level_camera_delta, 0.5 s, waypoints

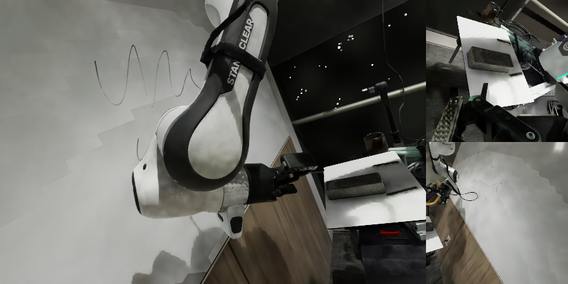R 112 235 421, 81 46 37, 59 -56 -58, 88. Camera 428, -9 18 98, 90 43 0

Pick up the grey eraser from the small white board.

R557491539528557542501
